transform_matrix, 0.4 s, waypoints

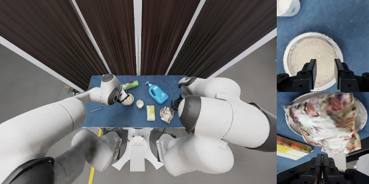R 278 -289 100, -50 54 -68, -73 -68 0, 1. L 347 148 159, -7 -12 -99, -68 73 -4, 24. Camera 121 -1 898, 38 3 -93, 4 -100 -1
right matrix: 0.465 -0.733 -0.496 0.278 -0.497 -0.680 0.539 -0.289 -0.733 -0.004 -0.680 0.100; gripper: 0.001
left matrix: -0.728 -0.681 -0.072 0.347 -0.671 0.731 -0.125 0.148 0.138 -0.042 -0.990 0.159; gripper: 0.024

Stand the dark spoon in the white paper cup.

right matrix: 0.466 -0.732 -0.496 0.278 -0.497 -0.681 0.538 -0.289 -0.732 -0.004 -0.682 0.100; gripper: 0.000
left matrix: -0.344 -0.939 -0.024 0.322 -0.885 0.333 -0.326 0.308 0.314 -0.091 -0.945 0.138
